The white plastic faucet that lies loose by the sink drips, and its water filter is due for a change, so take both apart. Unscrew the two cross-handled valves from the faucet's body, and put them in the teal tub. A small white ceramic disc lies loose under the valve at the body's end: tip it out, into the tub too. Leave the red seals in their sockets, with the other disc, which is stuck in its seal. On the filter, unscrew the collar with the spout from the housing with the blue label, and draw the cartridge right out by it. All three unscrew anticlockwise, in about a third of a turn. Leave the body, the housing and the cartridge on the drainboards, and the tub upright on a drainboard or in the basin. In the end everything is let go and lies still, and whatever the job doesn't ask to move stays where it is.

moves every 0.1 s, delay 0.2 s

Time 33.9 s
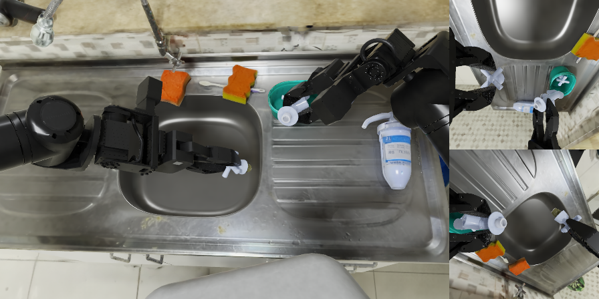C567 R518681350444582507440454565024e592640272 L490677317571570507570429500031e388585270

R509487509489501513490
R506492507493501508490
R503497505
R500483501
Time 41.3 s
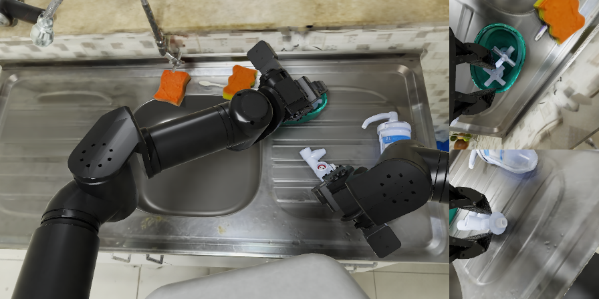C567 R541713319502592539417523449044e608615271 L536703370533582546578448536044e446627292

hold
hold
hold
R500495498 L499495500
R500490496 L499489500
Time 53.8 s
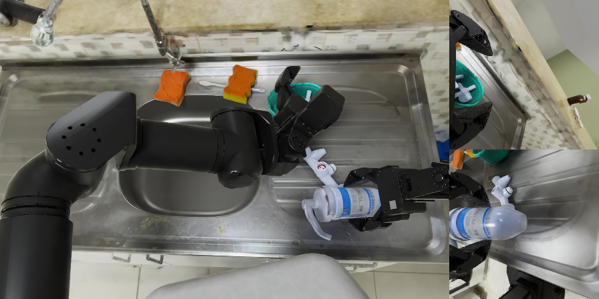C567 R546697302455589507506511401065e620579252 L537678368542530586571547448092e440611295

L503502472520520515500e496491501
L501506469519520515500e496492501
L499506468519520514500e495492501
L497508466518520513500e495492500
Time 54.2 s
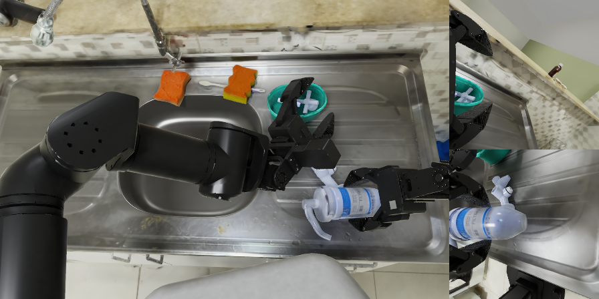C567 R546697302455589507506511401065e620579252 L540678358559519578545573449092e439608296

L495510464517520512500e496492500
L493510462516519511500e496492500
L491511461515519510500e496492500
L490511461514519509500e496493500
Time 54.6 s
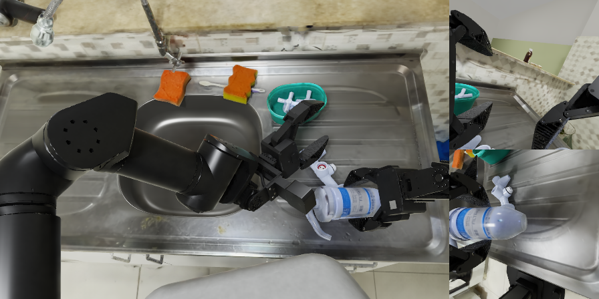C567 R546697302455589507506511401065e620579252 L541680341579512560513593464092e437604296

L488512462513518508500e496493500
L486511462511517507500e496493500
L485511463510516506500e496493500
L485510466509515505500e496494500
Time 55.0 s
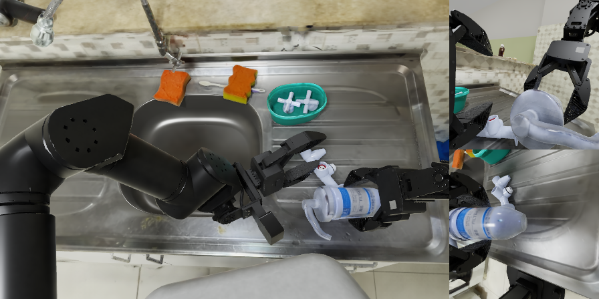C567 R546697301455589507506511401065e620579252 L538684325592513538494598482092e436601295

L484509468508514505500e496494500
L484507470507512504500e496494499
L485506473506511503500e497495500
L486506476505510503500e497496500
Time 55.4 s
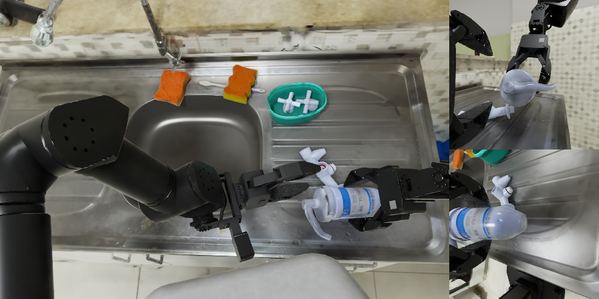C567 R546697301455589507506511401065e620579252 L533687311597515520485599496092e435599295

L488505481504508503500e497496500
L490504484502506502500e498497500
L492503488502504501500e499498500
L495502493e499499500
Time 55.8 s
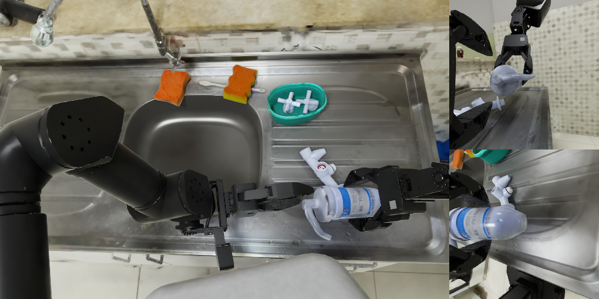C567 R546697301455589507506511401065e620579252 L530688303598518510482598504092e434597295

L498501496e499500500
L499501498
L499501499
hold
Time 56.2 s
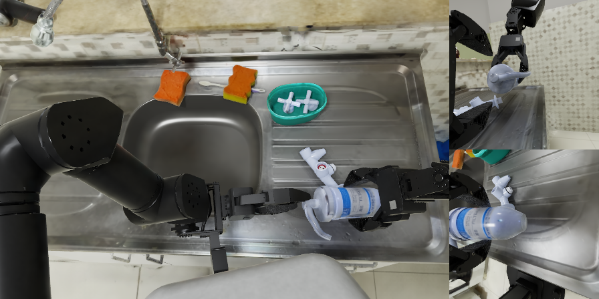C567 R546697301455589507506511401065e620579252 L529689301598518508481598506092e434597295

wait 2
L505502498500500501500
L511503497
L515502495500500501500e492510500
L513502496e485512499
L513499500
L515500501
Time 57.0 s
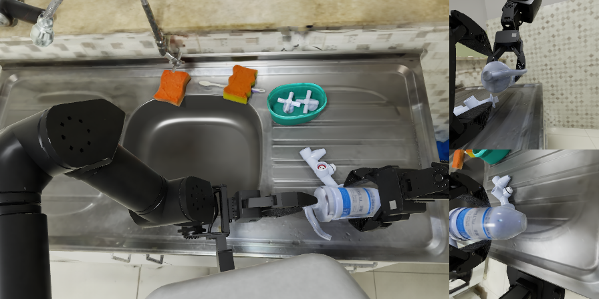C567 R546697301455589507506511401065e620579252 L533691299598520508479598506092e433600295

L516502501e496512500
L511502500e490513499
L507499501
L508499501
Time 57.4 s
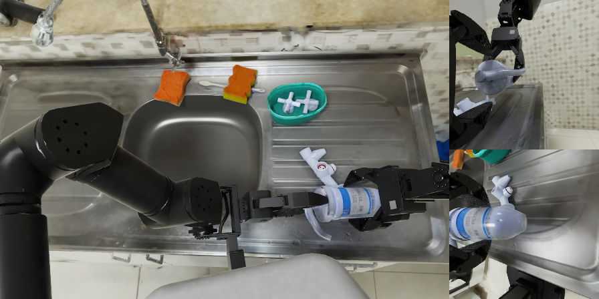C567 R546698301455589507506511401065e620579252 L537691299598520508479598506092e432603295

L506500500500500500460
L503500500500500500460e494504499
L501500500500500500460e493504499
L500500501499500500460
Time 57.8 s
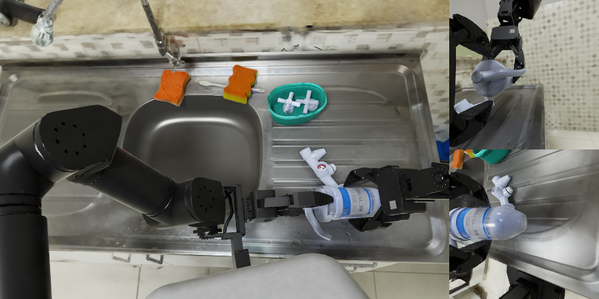C567 R546698301455589507506511401065e620579252 L540691300598520508480598506074e430605295

L500500501500500501460
L500500501500500501460
L500500501477495499490
L500500501455490498490
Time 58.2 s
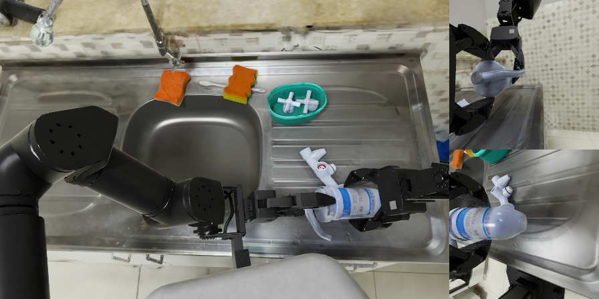C567 R546698301455589507506511401065e620579252 L539691299598520508479598505074e428607294

L499499502449489498490
L499499502448489497490
L499499502448489497490
L498500502448489497490
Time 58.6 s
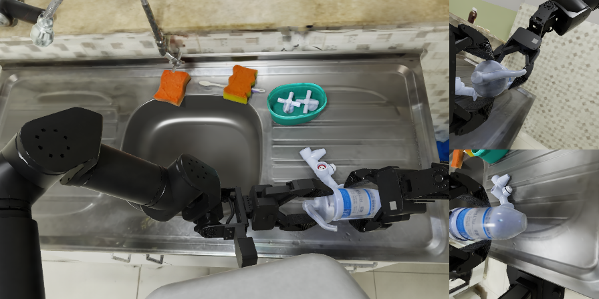C567 R546698301455589506506510401065e620579253 L540691299598521508487582445074e424611293

L498500501449489497490
L498501501449489497490
L498501500448489498490
R498499499 L498500499448489498490
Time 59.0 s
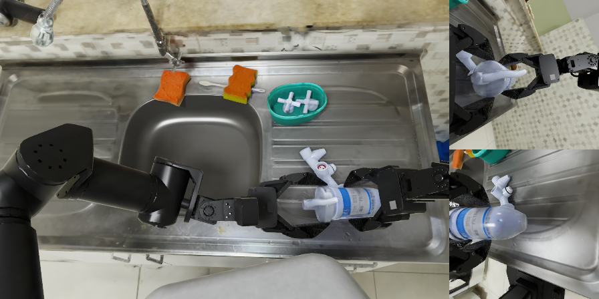C567 R547698302455589507506511401065e620579252 L539691300598520508506510401074e418619290

R498499499 L498499499448489498490
R498500499 L498499499448489497490
R504501500 L497498499471493498490
R509502500 L495498499493498500490
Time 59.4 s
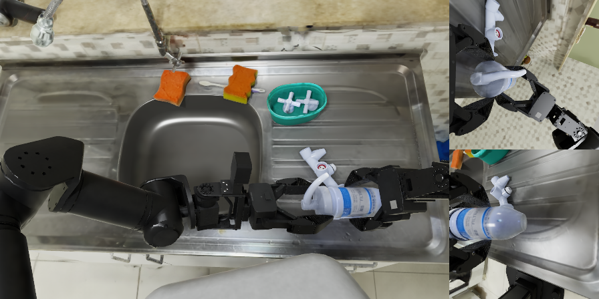C567 R547698302455589507506511401065e620580252 L539691300598520508518444419074e413621287

R516504502 L493499501
R520505503 L492499502
R522506503 L492498501
R522506502 L492498501
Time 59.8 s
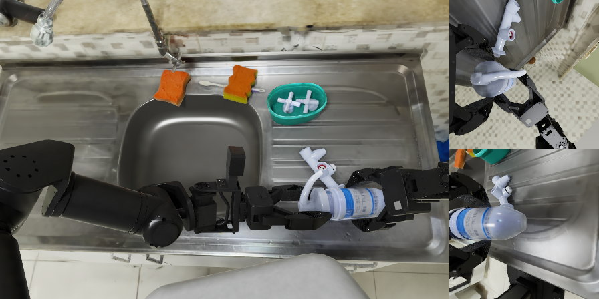C567 R549698301453588506507511401065e621581250 L537691299598520508520432430074e410621286

R521506502 L492498501
R519506502 L493498501
R518506502 L494498501
R517506502 L494498501
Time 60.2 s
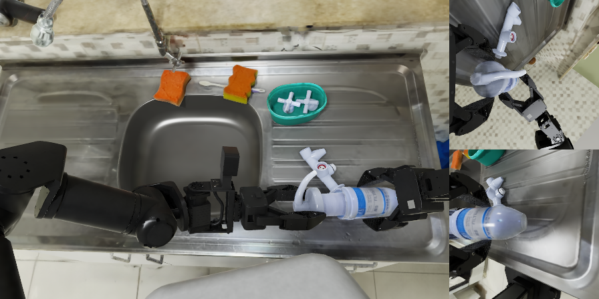C567 R554699302453588506507511401064e623582247 L534690299598520508520432430074e408621285

R516506501 L495498501
R515505501 L495498501
R515505501 L496498501
R514505502 L496498501
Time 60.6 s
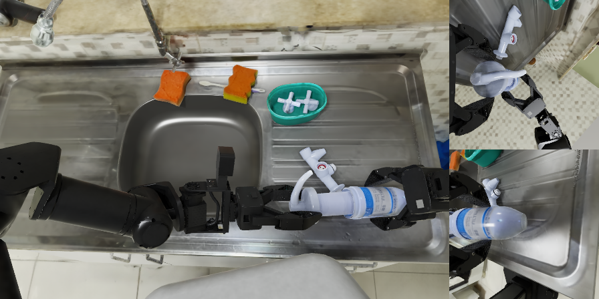C567 R558700302453588506507511401064e624583245 L532690299598520508520432430074e406620284

R513505501 L496498501
R512504501 L496498501
R512504501 L497499501
R511504501 L497499500
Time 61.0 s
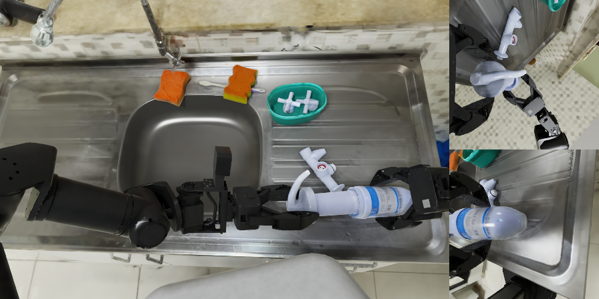C567 R561700303453588506507511401064e625584244 L531690299598520508520432430074e405619284

R511505501 L497499500
R511504501 L498498500
R511504501 L499497500
R510504501 L498497500
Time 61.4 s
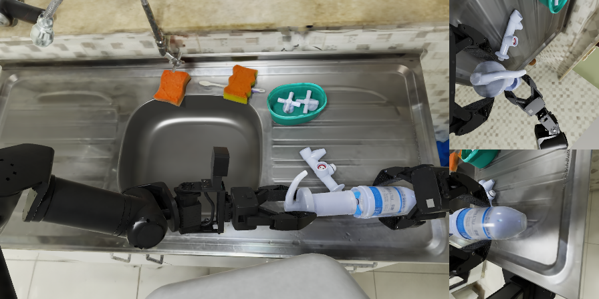C567 R563700303453588506507511401064e625584243 L530690299597521508520432430074e404619283

R511505501 L498497500
R511505500 L498497500
R511505500 L499496500
R510504501 L499497500
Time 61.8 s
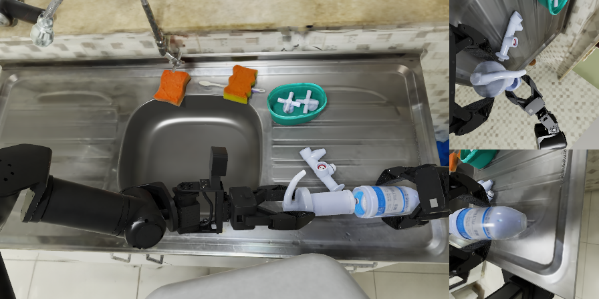C567 R564701303453588506507511401064e626584243 L529690299597521508521432430074e404619283

R511504501 L499497500
R510504501 L498497499
R509504501 L499497499
R507504500 L500497500
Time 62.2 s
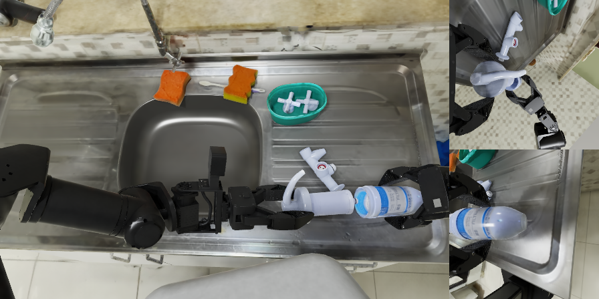C567 R565701303453588506507511401064e626585242 L529690299597521508521432430074e403619283

R507504500 L500497500
R506503500 L500497500
R506503500 L500497500
R505503500 L501498500
R503502500
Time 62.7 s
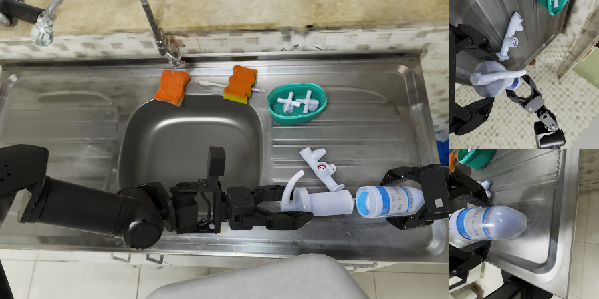C567 R566701303454588507507511401064e626585242 L528690299597521508520432430074e403618282

R502501500
hold
hold
hold
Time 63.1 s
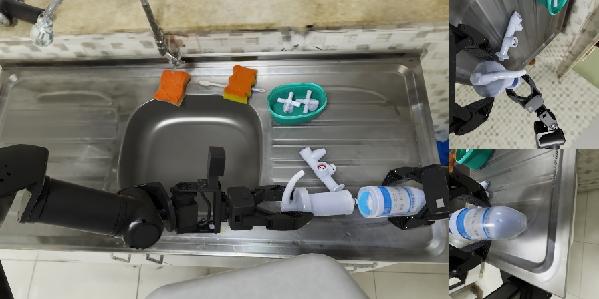C567 R567702303454589507506511401064e626585242 L528689299598520508520432430074e402618282

L492502508499497500490e496500498
L468510530498490499490e488498493
L431522559497480500490e477495486
L390533580499472502490e467493478
L352533585503466503490e461492470
L400523549502478504490e475495480
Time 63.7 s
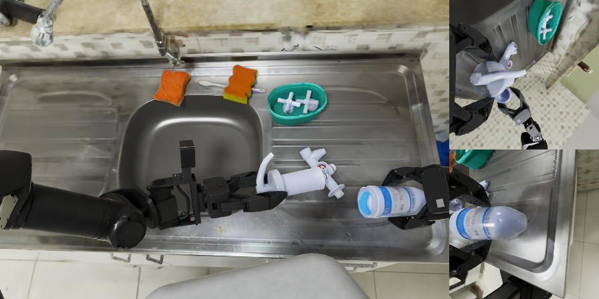C567 R567702303454589507506511401064e626585242 L503694319593518531534430438074e396617277

L384519536505478506490e475495477
L339507535511471507490e469493467
L371514523507477509490e476495473
L381507498507482511490e479496473
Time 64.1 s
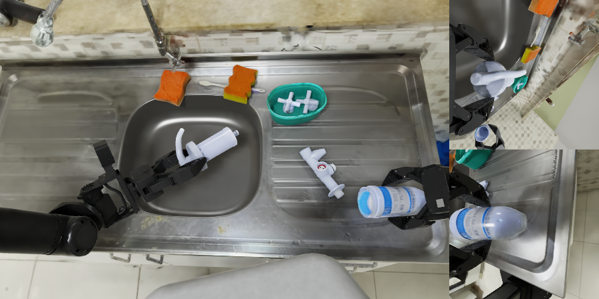C567 R567702303454589507506511401064e626585242 L446700339572517567561438450074e385614267

L358491489512479513490e477495467
L388501487506482512490e482497473
L418499475504489511490e487498477
L421488475508490512490e488498478
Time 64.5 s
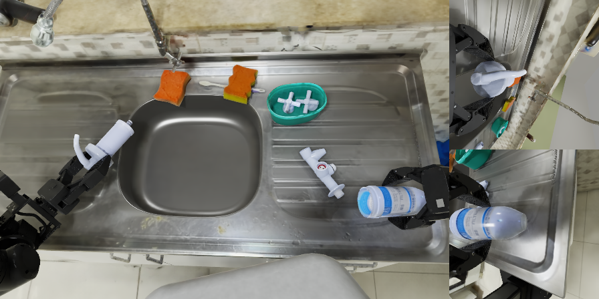C567 R567702303454589507506511401064e626585242 L399701333549520585581454463074e376613254

L428496474504490511490e490499480
L474501486500497504490e496499492
L494499498
hold
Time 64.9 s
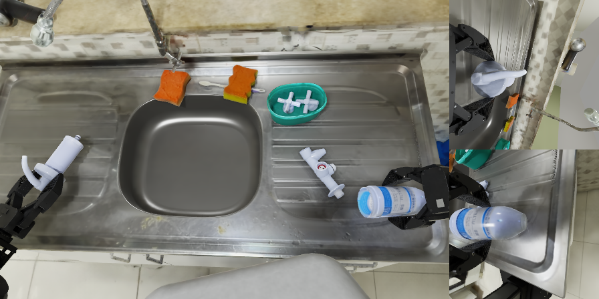C567 R567702303454589507506511401064e626585242 L377698325539519590589467469074e373612248

hold
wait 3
R502500502500499499490e498498503
R508500505500496497490e496495509
R515500509500491495490e492491517
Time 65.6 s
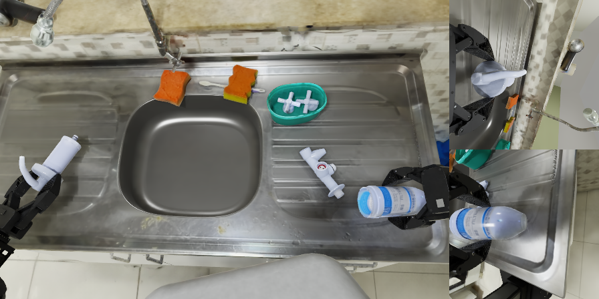C567 R568702303455589507506511401064e626585243 L377697325539519590589467469074e373612248

R520500514500487493490e487488525
R524500517499483491490e482487533
R523499520499478489490e476489539
R520499521498474488490e471492544
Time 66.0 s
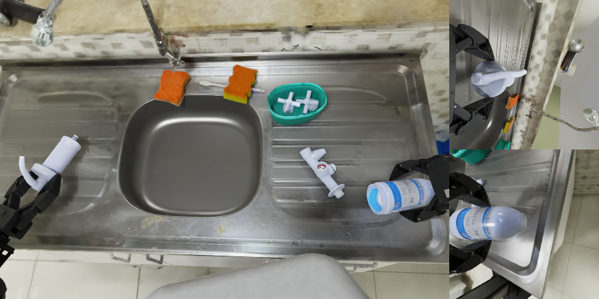C567 R574702307461592500521509403064e621581250 L377697325539519590589467469074e373612248

R514499520496471488490e466497547
R509500520494469487490e461503548
R501500520493467488490e457509547
R493501519493466489490e454515544
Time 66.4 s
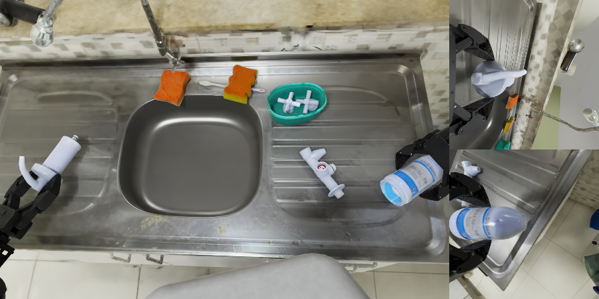C567 R582701315480597485558499418064e609579266 L377697325539519590589467469074e373612248

R488502516492467489490e453519539
R483503513492469490490e454522533
R480504512492472492490e456524527
R480504509493475493490e460523521
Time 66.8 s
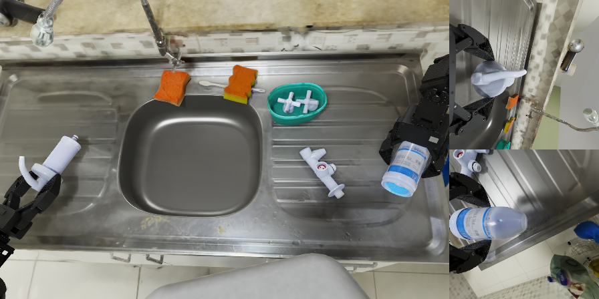C567 R579701321511595470589477461064e588586283 L377697325539519590589467469074e373612248

R481504507495480494490e467520515
R483502504496485497490e475515510
R489502503497491499490e484510506
R495501502499497499490e493505502
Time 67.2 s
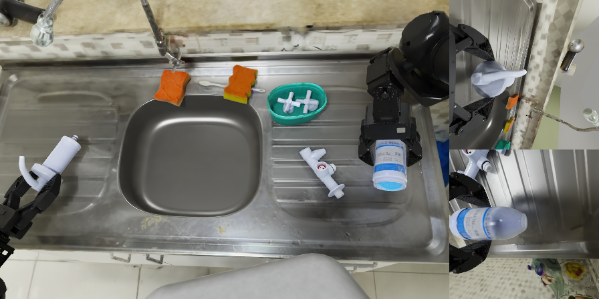C567 R573702324529591469594467490064e575593290 L377697325539519590589467469074e373612248

R497501500
R497501499
R497500499
R497500499
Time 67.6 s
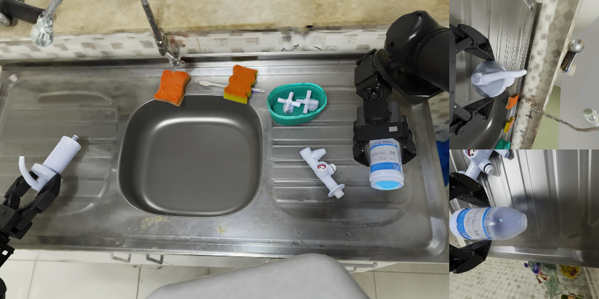C567 R572702324531590469594466493064e572595291 L377697325539519590589467469074e373612248

R497500500
hold
hold
hold
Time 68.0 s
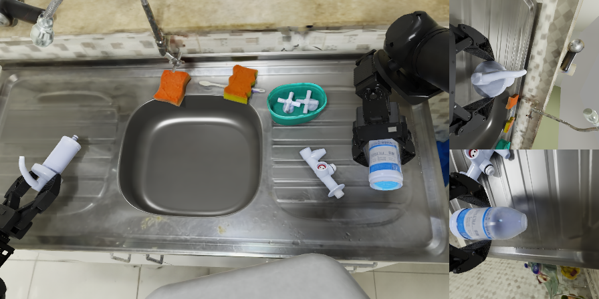C567 R572702324530590469594466493064e572595291 L377697325539519590589467469074e373612248

hold
R500506499 L500506500
R500512500 L500512501
R500515500 L502516500
R499516500 L504515500
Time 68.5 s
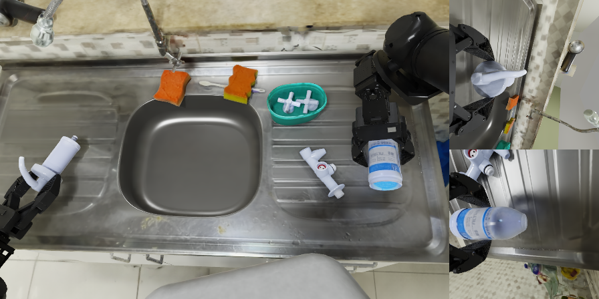C567 R572704324530590469594466493064e572596291 L376700325538519590589467469074e373614248

R500512500 L504511500
R500511500 L503511501
R500512501 L502512501
R499510501 L503510500
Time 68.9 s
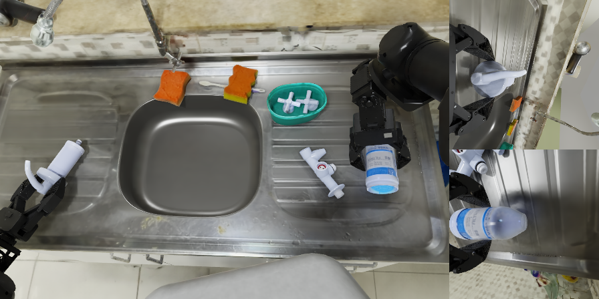C567 R571709324530590469594466493064e571600291 L376704325538519590589467469074e374619249

R500506500 L503507500
R500502501500499500529 L503503500500500500519
R500501501500499500529 L503501500500500500519
R499501501500500500526e504502499 L503501500500500500517
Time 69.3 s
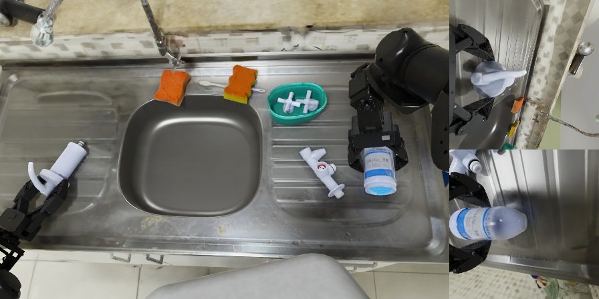C567 R572712324531590469594466494066e570603291 L376707325538519590589467469075e376622249

R500501500500500500513e505501499 L502501500500501500509
L502501500
hold
hold
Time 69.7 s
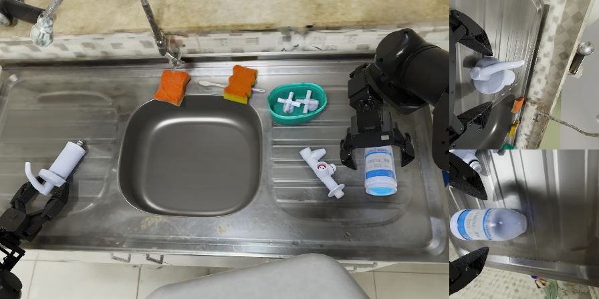C567 R571712324530590469594466494093e571604291 L376707325538519590589467469092e376622250

hold
R499494502 L500495497
R497489504 L499490495
R495487505 L494487494
